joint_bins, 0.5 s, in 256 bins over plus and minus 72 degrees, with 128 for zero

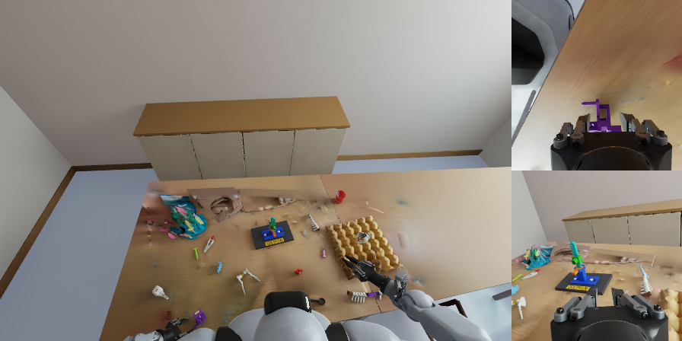R joints -18 -23 -63 116 83 28 -35, 346 -338 214, 74 59 -32, 57 -80 -17, 23. L joints -1 34 93 -122 146 9 -24, 148 358 46, 39 -42 -82, 75 66 1, 45. Camera -54 53 1290, 66 -1 -75, -4 -100 -2

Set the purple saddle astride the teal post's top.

128 128 128 128 128 128 128 67 125 119 135 130 127 128 136 132
